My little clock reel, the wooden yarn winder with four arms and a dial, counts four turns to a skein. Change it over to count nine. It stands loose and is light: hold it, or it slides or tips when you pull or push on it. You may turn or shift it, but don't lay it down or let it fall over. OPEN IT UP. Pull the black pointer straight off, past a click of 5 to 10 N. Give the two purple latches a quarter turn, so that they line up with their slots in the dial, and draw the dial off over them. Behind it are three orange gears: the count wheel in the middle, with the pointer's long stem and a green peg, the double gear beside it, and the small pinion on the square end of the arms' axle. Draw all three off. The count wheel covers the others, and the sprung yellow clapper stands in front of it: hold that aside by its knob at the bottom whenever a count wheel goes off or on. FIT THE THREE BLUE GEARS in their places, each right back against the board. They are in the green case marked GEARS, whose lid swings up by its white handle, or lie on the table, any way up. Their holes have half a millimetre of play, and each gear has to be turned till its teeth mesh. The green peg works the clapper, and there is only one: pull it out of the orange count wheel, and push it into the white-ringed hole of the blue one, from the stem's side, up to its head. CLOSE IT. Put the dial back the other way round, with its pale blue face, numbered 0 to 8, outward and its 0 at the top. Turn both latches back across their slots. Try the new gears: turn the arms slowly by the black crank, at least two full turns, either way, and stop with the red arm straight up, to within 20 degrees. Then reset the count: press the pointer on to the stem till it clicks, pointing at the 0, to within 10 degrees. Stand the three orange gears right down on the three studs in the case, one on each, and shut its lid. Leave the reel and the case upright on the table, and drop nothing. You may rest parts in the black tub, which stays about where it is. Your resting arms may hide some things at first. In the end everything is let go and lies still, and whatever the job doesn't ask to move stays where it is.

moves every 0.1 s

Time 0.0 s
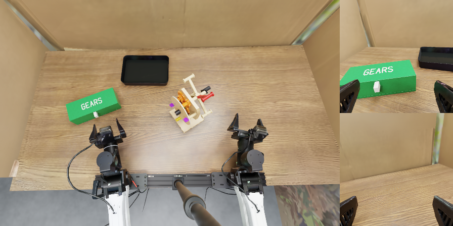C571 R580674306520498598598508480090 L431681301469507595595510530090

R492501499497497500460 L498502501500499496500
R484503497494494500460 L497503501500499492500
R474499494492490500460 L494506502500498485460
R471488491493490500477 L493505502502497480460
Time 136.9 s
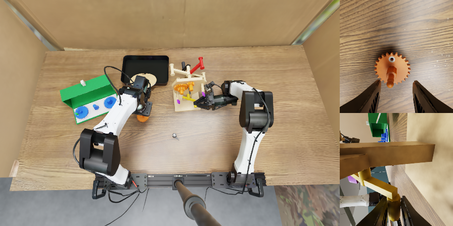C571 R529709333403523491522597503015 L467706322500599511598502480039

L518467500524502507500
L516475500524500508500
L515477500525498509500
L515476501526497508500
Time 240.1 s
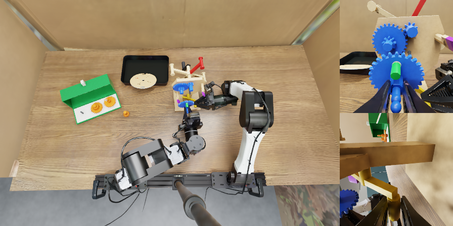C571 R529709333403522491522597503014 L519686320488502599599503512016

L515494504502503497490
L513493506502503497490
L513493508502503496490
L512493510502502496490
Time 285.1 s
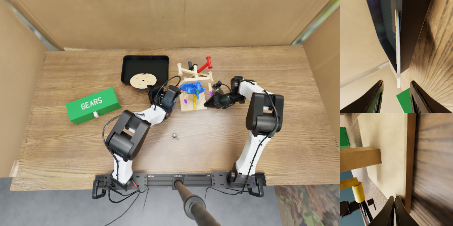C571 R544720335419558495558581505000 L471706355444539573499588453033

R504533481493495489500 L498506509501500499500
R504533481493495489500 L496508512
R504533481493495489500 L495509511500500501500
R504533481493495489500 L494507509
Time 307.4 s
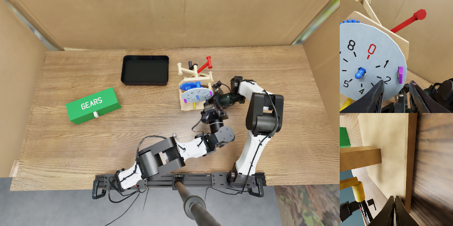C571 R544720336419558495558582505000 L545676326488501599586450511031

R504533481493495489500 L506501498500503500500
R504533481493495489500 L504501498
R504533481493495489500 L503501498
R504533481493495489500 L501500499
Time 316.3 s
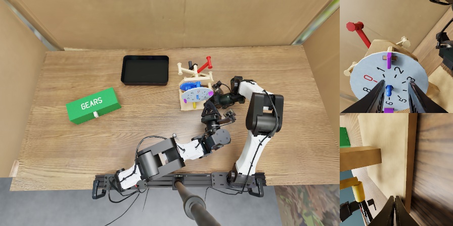C571 R544720336419558495558582505000 L543682324494503600557582501029

R504533481493495489500 L486496493503498467500
R504533481493495489500 L487496494504499465500
R504533481493495489500 L487496496504499465500
R504533481493495489500 L487498498503499465500
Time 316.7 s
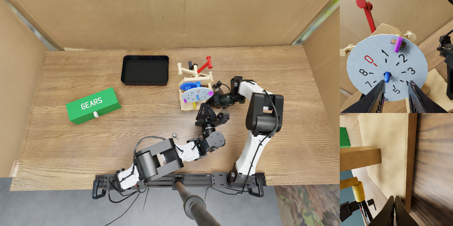C571 R544720336419558495558582505000 L538684322493503600576565503029

R504533481493495489500 L487498500503499465500
R504533481493495489500 L487497501504499464500
R504533481493495489500 L486497503504500464500
R504533481493495489500 L485498505503499466500
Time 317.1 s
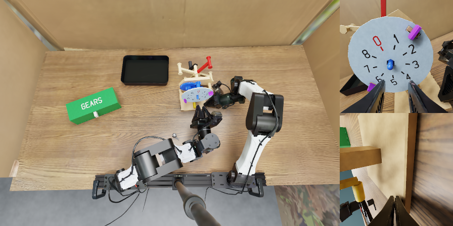C571 R544720336419558495558582505000 L534687321493503600591542506029

R504533481493495489500 L485498506503500466500
R504533481493495489500 L487498506504500465500
R504533481493495489500 L488498506504501465500
R504533481493495489500 L489499506504501465500
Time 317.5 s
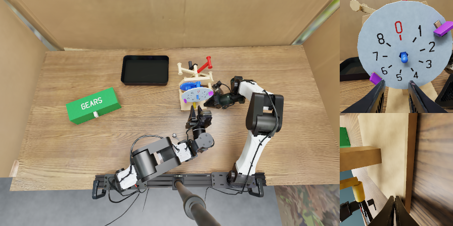C571 R544720336419558495558582505000 L528689322492503600598516508029

R504533481493495489500 L489500506504501465500
R504533481493495489500 L489500505504501465500
R504533481493495489500 L489501505504502466500
R504533481493495489500 L490501505503502468500
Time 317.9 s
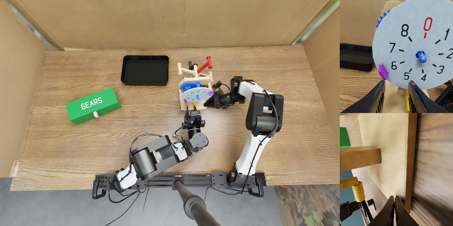C571 R544720336419558495558582505000 L524691323492503600599488508029

R504533481493495489500 L494499505503502475500
R504533481493495489500 L496497504503502477500
R504533481493495489500 L496497504503501478500
R504533481493495489500 L495499503502501479500
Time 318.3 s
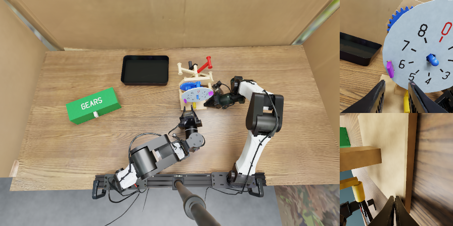C571 R544720336419558495558582505000 L521693323492503600595471508029

R504533481493495489500 L496498504502501481500
R504533481493495489500 L496498503503501481500
R504533481493495489500 L496497503503501480500
R504533481493495489500 L497498503502501484500
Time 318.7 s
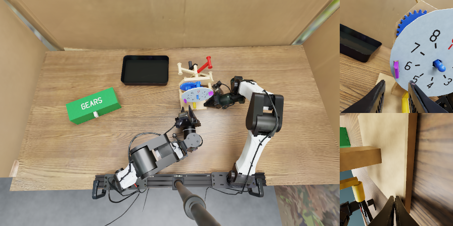C571 R544720336419558495558582505000 L519693323492502600591459508029

R504533481493495489500 L499499503501501488500
R504533481493495489500 L501496503502501491500
R504533481493495489500 L502496503502501493500
R504533481493495489500 L502496503501501494500
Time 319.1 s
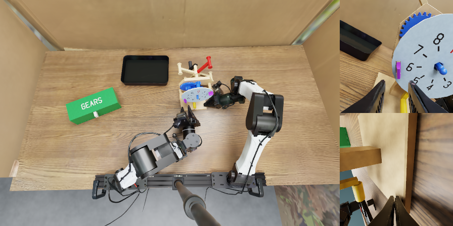C571 R544720336419558495558582505000 L519693323492502600588453508029

R504533481493495489500 L502498503501501495500
R504533481493495489500 L502498503501501496500
R504533481493495489500 L502497502501501497500
R504533481493495489500 L501498501
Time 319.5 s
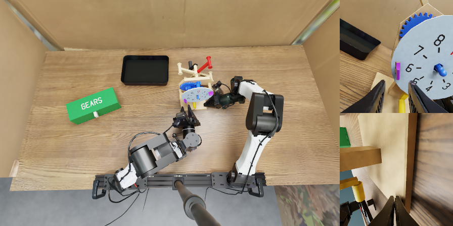C571 R544720336419558495558582505000 L519693324493502600587450507029

R504533481493495489500 L501498501
R504533481493495489500
R504533481493495489500
R504533481493495489500
R504533481493495489500 L500498506500500499495
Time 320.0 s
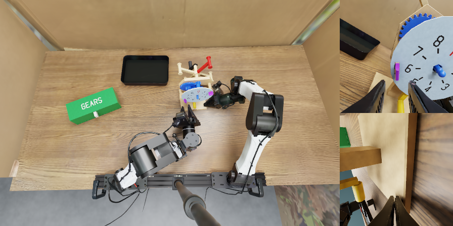C571 R544720336419558495558582505000 L519693324494502600586450506028

R504533481493495489500 L499498511501501499495
R504533481493495489500 L500497511501501499493
R504533481493495489500 L502498510501501499495
R504533481493495489500 L504499509
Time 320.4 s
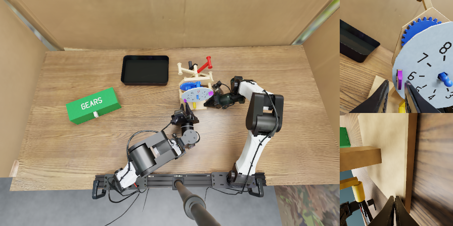C571 R544720336419558495558582505000 L517692327494501600585448506020

R504533481493495489500 L504499510
R504533481493495489500 L504501509
R504533481493495489500 L504502509
R504533481493495489500 L504504509
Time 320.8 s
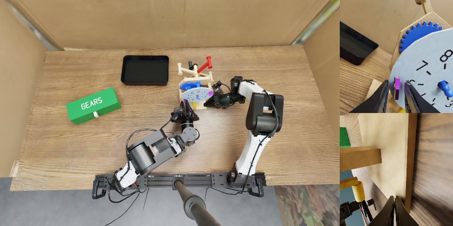C571 R544720336419558495558582505000 L517691330494500600585447505020

R504533481493495489500 L504505508
R504533481493495489500 L504506505499501502510
R504533481493495489500 L505507502499501503510
R504533481493495489500 L504507502498501503505
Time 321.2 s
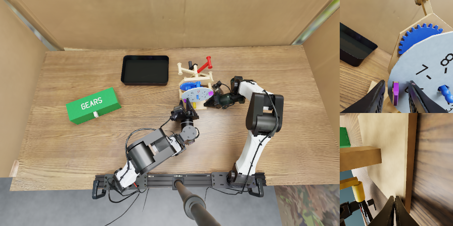C571 R544720336419558495558582505000 L517690331494500600584447505029

R504533481493495489500 L504508502498500503500
R504533481493495489500 L504507502
R504533481493495489500 L503505501
R504533481493495489500 L501506500499500501495
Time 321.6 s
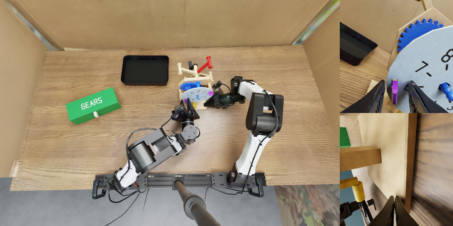C571 R544720336419558495558582505000 L518691332494501600585448505028

R504533481493495489500 L501504500499500501495
R504533481493495489500 L501502500500500500492
R504533481493495489500 L500500500500500500492
R504533481493495489500 L500500499500500500492
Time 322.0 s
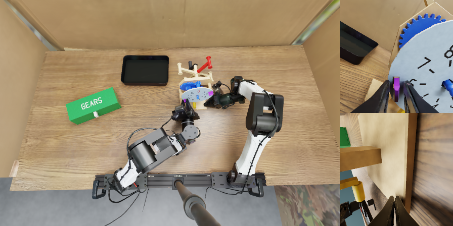C571 R544720336419558495558582505000 L518692332494501600586449506017

R504533481493495489500 L500499499500500499492
R504533481493495489500 L500499499500500500493
R504533481493495489500 L500499499500500500494
R504533481493495489500 L500499499500500500495
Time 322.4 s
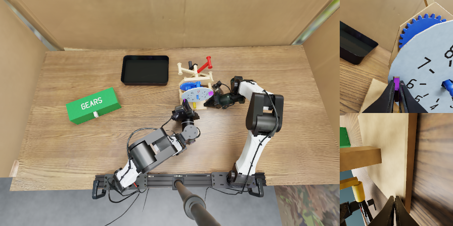C571 R544720336419558495558582505000 L518692332494501600586449506007

R504533481493495489500 L500499499500500500495
R504533481493495489500 L500499500500500500495
R504533481493495489500 L499499500500500500495
R504533481493495489500 L500499500500500500506
R504533481493495489500
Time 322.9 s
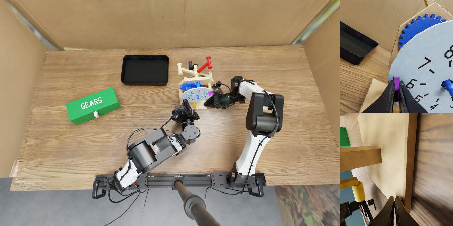C571 R544720336419558495558582505000 L518692332494501600586449506007

R504533481493495489500
R504533481493495489500
R504533481493495489500
R504533481493495489500
R504533481493495489500
R504533481493495489500
R504533481493495489500 L500499500500500513500
R504533481493495489500 L500499500499500526500
R504533481493495489500 L500499500497500546500
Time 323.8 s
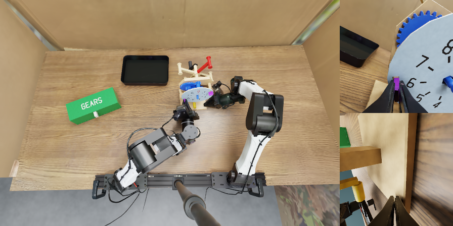C571 R544720336419558495558582505000 L518692332494501600592461506007

R504533481493495489500 L499499500496500562500
R504533481493495489500 L499499500496500573500
R504533481493495489500 L499499499495500579500
R504533481493495489500 L499499499495499579500
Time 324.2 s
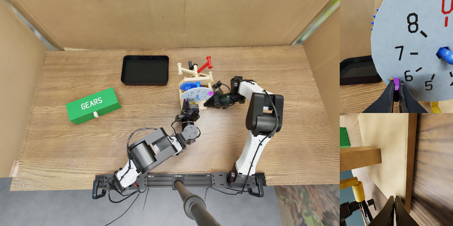C571 R544720336419558495558582505000 L518693332494502600596526505007

R504533481493495489500 L499499499496499578500
R504533481493495489500 L498499500496499568500
R504533481493495489500 L498499500497499559500
R504533481493495489500 L498499500498499539500
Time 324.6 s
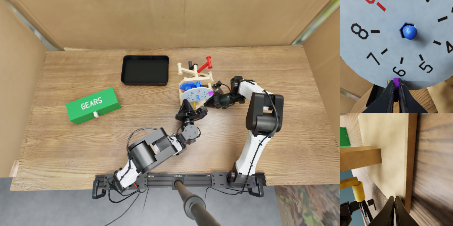C571 R544720336419558495558582505000 L518693332494502600561580502007

R504533481493495489500 L499499500499499523500
R504533481493495489500 L499499500500499511500
R504533481493495489500 L498499500501499505500
R504533481493495489500 L498499500501499503500
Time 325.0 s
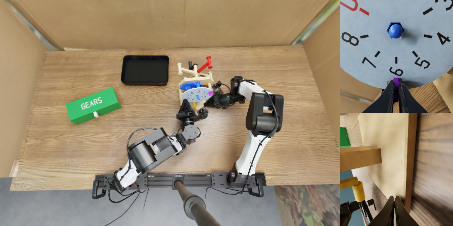C571 R544720336419558495558582505000 L518693332494502600550587501007

R504533481493495489500
R504533481493495489500
R504533481493495489500
R504533481493495489500 L500500500500500500500
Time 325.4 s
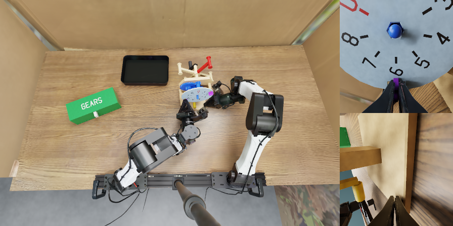C571 R544720336419558495558582505000 L518693332494501600549587502007

R504533481493495489500
R504533481493495489500
R504533481493495489500
R504533481493495489500 L499500500500500499523
R504533481493495489500 L498500499500499498523
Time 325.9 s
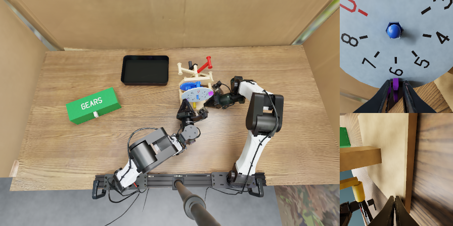C571 R544720336419558495558582505000 L518693332494501600548588502022

R504533481493495489500 L498500499500500496513
R504533481493495489500 L498500499500500496500
R504533481493495489500 L499500491500500496500
R504533481493495489500 L500500483500500496500
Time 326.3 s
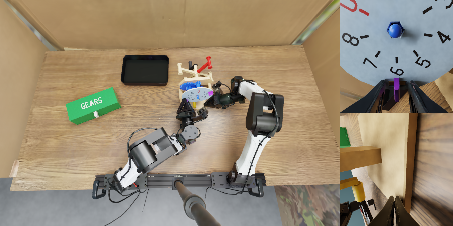C571 R544720336419558495558582505000 L518692331493501600548588502029

R504533481493495489500 L495500479497501491514
R504533481493495489500 L490499477493502487514
R503525486495496491500 L484492482491502478507
R502517491497497494500 L482487486490502470500
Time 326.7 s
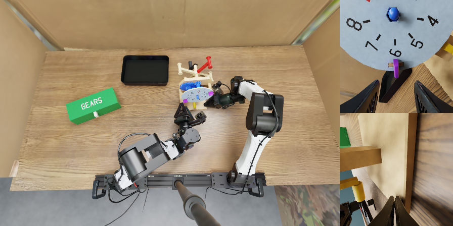C571 R544720336419558495558582505000 L514693325495511599549587493043

R501509495498499497500 L483488488489502465500
R500502500500500500500 L485492489489503463500
R499496500 L485494492488503463500
R499491499 L485498494486504465500
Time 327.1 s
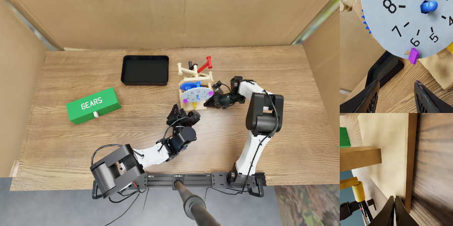C571 R544720336419558495558582505000 L509689322501525597569570481043

R496487508500499500500 L488499499485504465500
R494484517500498502500 L492501503485505466500
R490488529501498504500 L495504507484505467500
R486497532499498506500 L497506507483506469500
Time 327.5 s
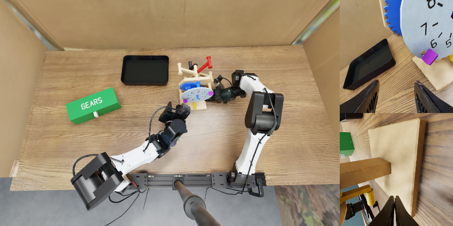C571 R545716343419558495558582506000 L503688324511536593584546472043

R483501532498498507500 L498505508483507469500
R479500531498497508500 L501501509483507469500
R474497527499497508500 L502498509483507469500
R471498522499498507500 L505494509483508469500
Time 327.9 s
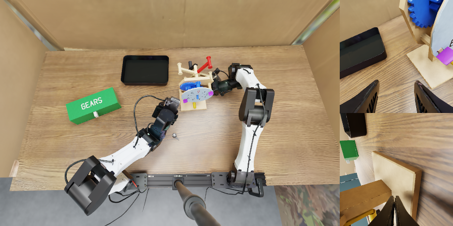C571 R541717354416554493554584506000 L499691328522548585591520465043

R468498513498499506500 L506489510485508468500
R466499506498499505500 L507487510485508468500
R471502501497499504500 L506488509484508469500
R477506499497499504500 L506488509483508469500
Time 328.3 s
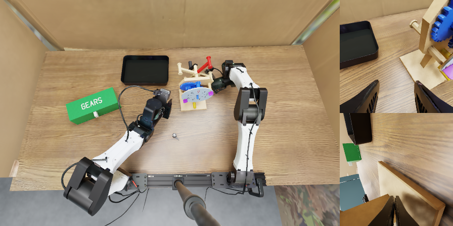C571 R534717357415553493552585507000 L496689333538551577591491460043

R484509497496500503500 L506490508483508469500
R489511496496500503500 L506494508482508470500
R491512493496499502500 L506498507481508471500
R491513490495498501500 L506498508480509471500
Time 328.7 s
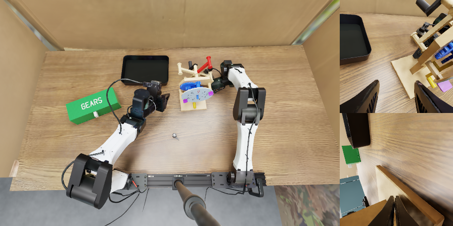C571 R534719358415552494552585506000 L494687338554549568584463460043

R494519488494498498500 L507496509480509471500
R496525486494498496500 L508495511480509471500
R500537482492497492500 L510494511480508471500
R504549478490496487500 L510494512480508471500
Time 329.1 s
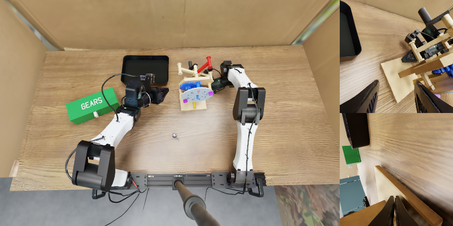C571 R534720358415552494551586506000 L494687344569544558570438463043

R504548478491496488500 L509493512480508471500
R504547478491496488500 L507493513480508472500
R504547478491496488500 L507493513479508472500
R504547478491496488500 L506493513479508472500
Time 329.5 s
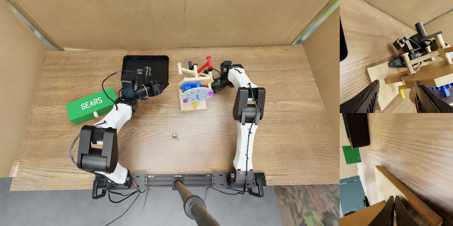C571 R534720358415552494551586506000 L495685351581532549550419470043

R504547478491496488500 L505493512478508472500
R504547478491496488500 L504495512477508473500
R504547478491496488500 L504496512476509473500
R504547478491496487500 L503497511475509473500
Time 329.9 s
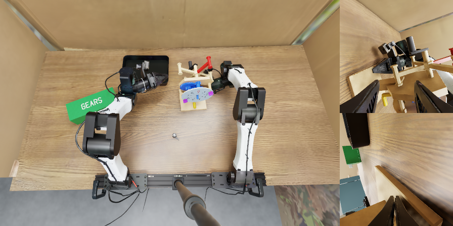C571 R534720358414551494551586506000 L496682358590516541527406477043

R504547478491496487500 L503499513473510474500
R504547478491496487500 L503501514471511475500
R504547478491496487500 L509502520473516482500
R504547478490496487500 L514503525476521488500
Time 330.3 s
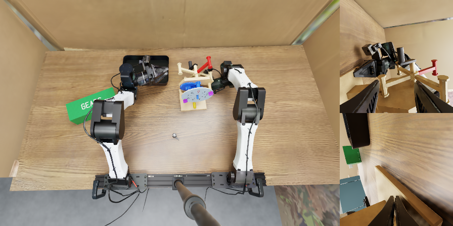C571 R534720358414551494551586506000 L498680366595501531505401490043

R504547478490496487500 L519500526482524494500
R504547478491496487500 L523500523487525497500
R504547478491496487500 L528500514491524499500
R504547478491496487500 L533502505493522499500
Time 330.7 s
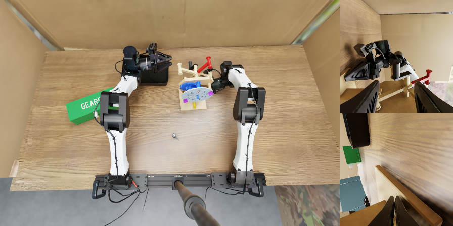C571 R534720358414551494551586506000 L503678378599500512500400499043

R504547478491496487500 L528504497495517499500
R504547478490496487500 L524506495495514500500
R504547478491496487500 L519508497493511500500
R504547478491496487500 L517507498496510500500
